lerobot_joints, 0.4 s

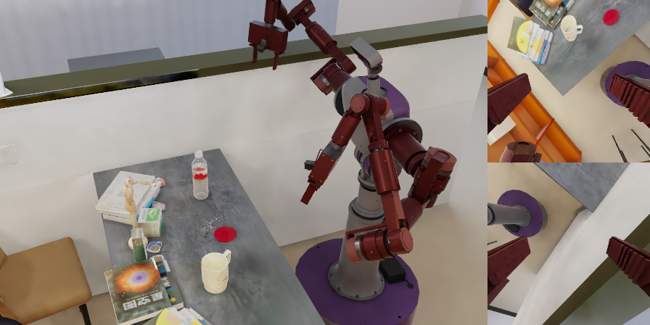R joints 60 23 2 -104 122 125 7, 315 -477 458, 9 1 -100, 64 -76 5, 92. L joints -25 51 -44 -112 -100 127 -35, 430 371 430, 37 -3 -93, -60 -77 -22, 92. Base. Camera 909 1444 1327, -21 -80 -56, -97 25 0
{"right_j1.pos": 60.5, "right_j2.pos": 22.9, "right_j3.pos": 2.1, "right_j4.pos": -103.7, "right_j5.pos": 121.5, "right_j6.pos": 124.9, "right_j7.pos": 7.3, "right_grip.pos": 100, "left_j1.pos": -25.2, "left_j2.pos": 51.4, "left_j3.pos": -43.9, "left_j4.pos": -112.3, "left_j5.pos": -100.2, "left_j6.pos": 126.6, "left_j7.pos": -35.4, "left_grip.pos": 100, "forward.pos": 0.0, "left.pos": 0.0, "turn_left.pos": 0.0}

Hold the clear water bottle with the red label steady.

{"right_j1.pos": 60.5, "right_j2.pos": 22.9, "right_j3.pos": 2.1, "right_j4.pos": -103.7, "right_j5.pos": 121.5, "right_j6.pos": 124.9, "right_j7.pos": 7.3, "right_grip.pos": 100, "left_j1.pos": -25.2, "left_j2.pos": 51.4, "left_j3.pos": -43.9, "left_j4.pos": -112.3, "left_j5.pos": -100.2, "left_j6.pos": 126.6, "left_j7.pos": -35.4, "left_grip.pos": 100, "forward.pos": 15.5, "left.pos": 12.8, "turn_left.pos": -0.3}
